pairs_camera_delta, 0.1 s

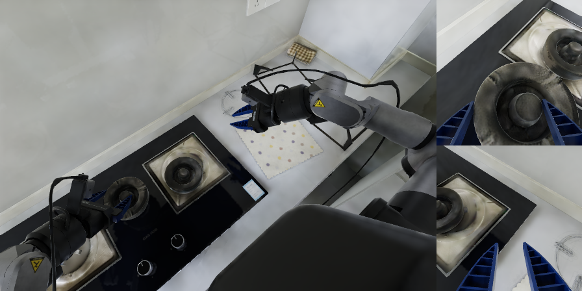R 56 -82 734, -74 12 66, 21 -89 40, 30. L -297 149 666, 27 -29 92, 96 13 -24, 80. Camera 741, 0 -50 -87

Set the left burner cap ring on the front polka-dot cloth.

R: position x=-17 y=+15 z=-22 rotation rx=+0.6 ry=-1.7 rz=-3.6 grip=+1 | L: position x=+28 y=-28 z=+4 rotation rx=+0.9 ry=+1.3 rz=+2.7 grip=-40
